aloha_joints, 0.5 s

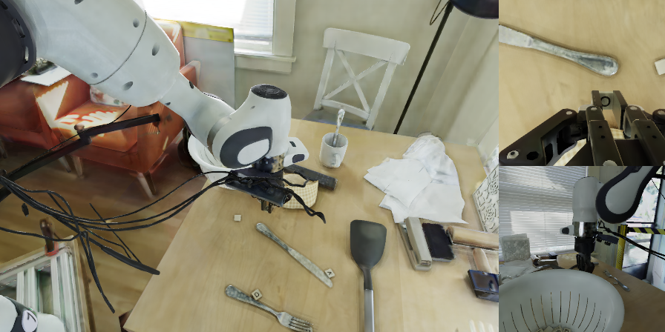R joints 6 27 -2 -118 -2 145 -27, 591 35 84, 1 -2 -100, -54 84 -2, 17. Camera 328 -348 688, 35 63 -70, 87 -50 -2
[0.099, 0.470, -0.037, -2.061, -0.027, 2.526, -0.467, 0.19]

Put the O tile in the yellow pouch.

[0.027, 0.712, 0.041, -1.635, -0.060, 2.338, -0.799, 0.00]
